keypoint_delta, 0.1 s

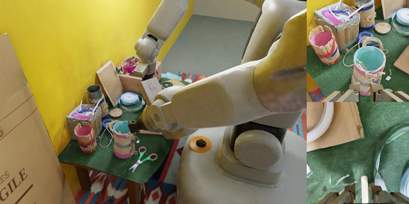R -23 777 977, 2 100 3, -92 1 39, 19. L -61 561 582, -36 74 57, 84 0 54, 14. Camera 789, 0 62 79, 100 0 0

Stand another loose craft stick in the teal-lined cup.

R498502499495500506506499501 L500500500504500502496500498
